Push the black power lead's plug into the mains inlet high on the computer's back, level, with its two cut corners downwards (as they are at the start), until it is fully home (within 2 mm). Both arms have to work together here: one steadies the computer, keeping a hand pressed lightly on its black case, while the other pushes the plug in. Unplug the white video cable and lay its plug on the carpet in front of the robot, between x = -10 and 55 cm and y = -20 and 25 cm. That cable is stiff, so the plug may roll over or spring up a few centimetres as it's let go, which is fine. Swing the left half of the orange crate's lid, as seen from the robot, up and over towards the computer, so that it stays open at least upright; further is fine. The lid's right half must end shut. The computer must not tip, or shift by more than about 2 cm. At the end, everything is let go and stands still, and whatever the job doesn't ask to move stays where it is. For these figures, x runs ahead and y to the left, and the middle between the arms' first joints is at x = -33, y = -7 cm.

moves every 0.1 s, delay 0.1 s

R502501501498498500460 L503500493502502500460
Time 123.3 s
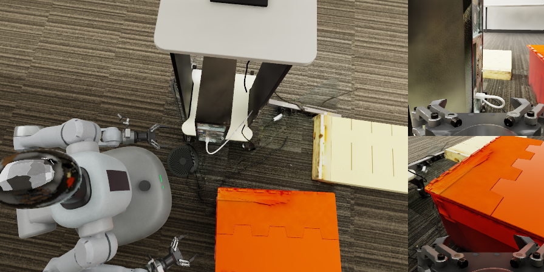C576 R493824198570559541551499414097e348783170 L463819327595529510511499401097e304766310

R503502503496496499460 L505501486503503499460
R506503505492494499460e509488469 L510502475505506498462e504507526
R508505507490492499461e514485461 L512503468507508498482e507510533
R506504509491491499473 L511503468506508499493
R506504508492491498485 L511503469505507499500
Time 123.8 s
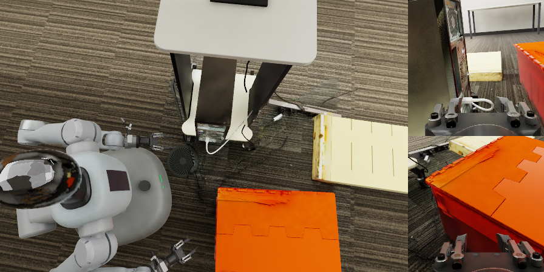C576 R496826199568562539557489419040e352780160 L466820316596526504502508400051e306769317

R507504507491491498500 L513503467506507499500
R508505507490491499500 L514503465507508498500e512518516
R509505508490491499500e524490469 L513503465507508498500e514518518
R509505508490491498500e525488469 L513504464507509499500
R507506507489491499500 L513504464507509499500
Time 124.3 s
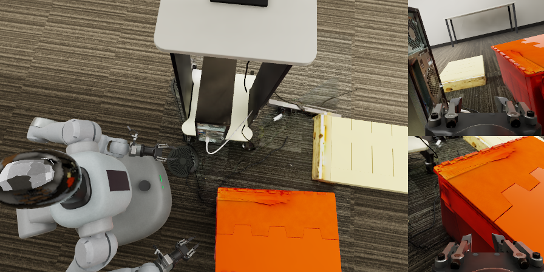C576 R500828201564566538568474431031e361778148 L473821300597524495489521403051e312777322

R507506507489491499500 L513503464507509498500
R508504508490491498500 L513504464507508498500
R508505508490491498500 L513504464507508499500
R508506507489491499500 L514504464507508499500e520522506
R508506507489491499500 L516503465507508498500e523523507
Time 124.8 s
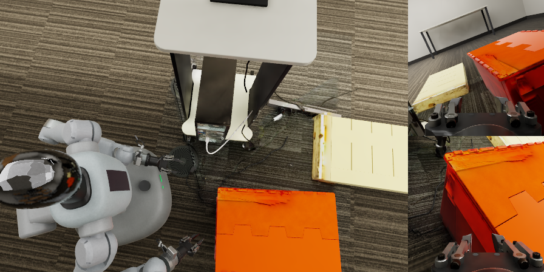C576 R503830204561571535576461448031e374774137 L479823282596523484476534409051e319787322

R508505507490491499500 L516504466507508498500
R507505507490491499500 L517506467506507499500
R508506506489491498500 L519506467506507499500
R507506507489491499500 L520506468506507499500e530523503
R507506507490491499500 L521507469505507499500e533522504
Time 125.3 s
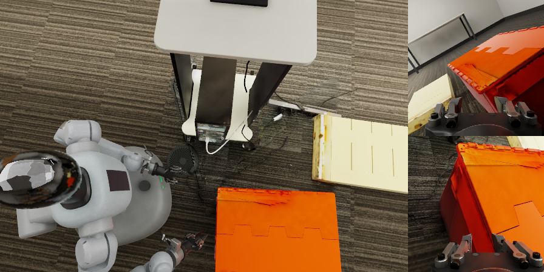C576 R508833206558576530581451467031e389769128 L488825266594523474466546418051e331798323

R507506507490490499500 L521507469505507499500
R507507505489491499500 L521508469506506499500
R507506505489491499500 L521507469506506498500
R506507507490491499500 L520508468506507499500e538517504
R507507507490492499500 L520508469506507499500e540516507
